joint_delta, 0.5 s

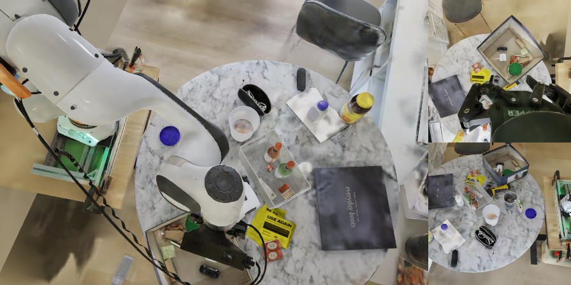R joints -22 5 -6 -122 -14 134 -101, 506 -302 322, 2 -24 -97, -99 13 -5, 88. Camera 498 -303 1166, -5 28 -96, 98 19 0

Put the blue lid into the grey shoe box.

R600199537239558434585500
